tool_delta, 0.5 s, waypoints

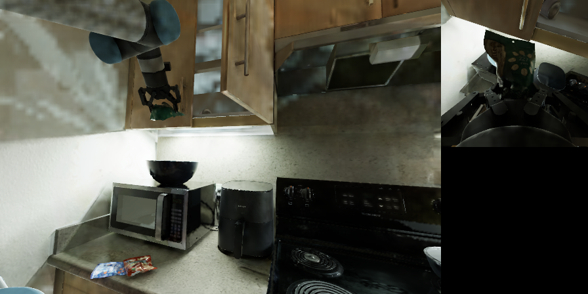R -222 -180 671, 7 71 70, 99 -12 3, 75. Camera 420, 0 -7 100, 100 -4 0

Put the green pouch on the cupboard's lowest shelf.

R570568444451510554460
